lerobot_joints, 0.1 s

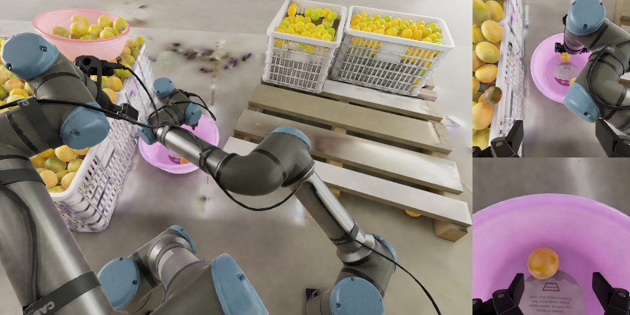R joints -35 -147 -41 -73 73 56, 685 288 111, 34 -7 -94, -6 -100 5, 84. L joints -45 -53 -109 -86 72 40, 372 366 434, 49 1 -87, 1 -100 0, 88. Camera -117 5 911, 63 3 -78, 8 -100 2
{"right_j1.pos": -35.5, "right_j2.pos": -146.9, "right_j3.pos": -41.1, "right_j4.pos": -73.1, "right_j5.pos": 73.1, "right_j6.pos": 55.8, "right_grip.pos": 96, "left_j1.pos": -45.3, "left_j2.pos": -53.3, "left_j3.pos": -109.0, "left_j4.pos": -86.0, "left_j5.pos": 72.0, "left_j6.pos": 40.1, "left_grip.pos": 100}

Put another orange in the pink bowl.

{"right_j1.pos": -30.2, "right_j2.pos": -135.7, "right_j3.pos": -63.2, "right_j4.pos": -64.3, "right_j5.pos": 51.4, "right_j6.pos": 68.2, "right_grip.pos": 100, "left_j1.pos": -45.3, "left_j2.pos": -53.3, "left_j3.pos": -109.0, "left_j4.pos": -86.0, "left_j5.pos": 72.0, "left_j6.pos": 40.1, "left_grip.pos": 100}
